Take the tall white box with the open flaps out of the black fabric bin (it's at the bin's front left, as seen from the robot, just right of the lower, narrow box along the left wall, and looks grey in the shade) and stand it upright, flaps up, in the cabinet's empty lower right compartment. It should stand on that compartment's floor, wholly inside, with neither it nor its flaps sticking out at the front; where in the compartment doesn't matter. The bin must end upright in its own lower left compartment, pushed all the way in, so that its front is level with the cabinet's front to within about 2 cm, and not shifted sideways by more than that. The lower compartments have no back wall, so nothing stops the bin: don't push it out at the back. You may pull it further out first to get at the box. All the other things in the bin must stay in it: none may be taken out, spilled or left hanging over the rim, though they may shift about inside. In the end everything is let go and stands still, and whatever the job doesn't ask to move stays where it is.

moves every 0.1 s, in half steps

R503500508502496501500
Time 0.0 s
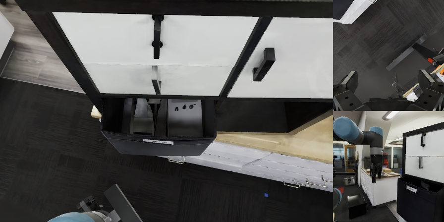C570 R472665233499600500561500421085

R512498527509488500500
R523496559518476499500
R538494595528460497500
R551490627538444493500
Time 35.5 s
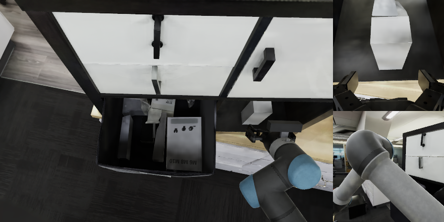C570 R589720308501578563600501497085

R483470455494502499500
R483470455494502499500
R481470456
R485474465
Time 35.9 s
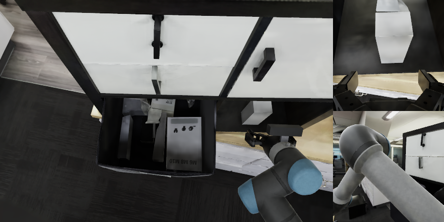C570 R587717303502579561600501496085

R471454445493504501493
R454434424490506502493
R440412402487508500489
R428398385486508502489
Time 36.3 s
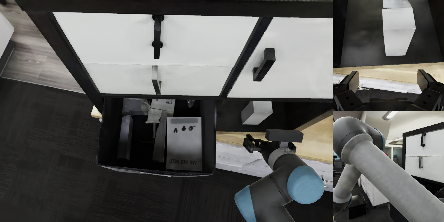C570 R582710295503582558600501494080

R422392378484508501489
R439416403488506501493
R437414403488506501494
R434412399488508501492
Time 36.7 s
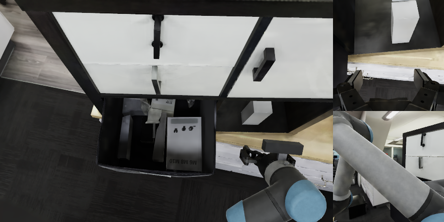C570 R575699283504585553600501491072

R428404389486508502494
R421396380484510501492
R419392375484510501492
R435418402488506501490
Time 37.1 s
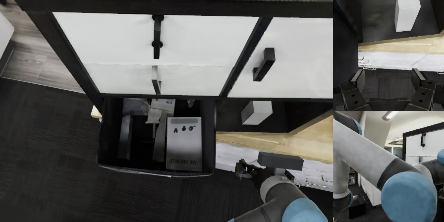C570 R566687270505588548599501487066

R435418402488506501493
R432416398488506501494
R428406389486508502492
R421398380484510501494
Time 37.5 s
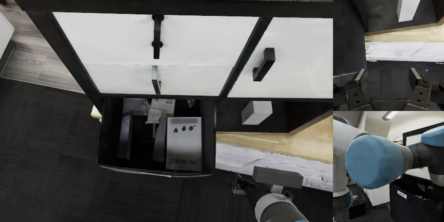C570 R559677258506590543599501484059

R417394375484510501492
R434420404487508500492
R433418403488506501494
R450444431491504500500
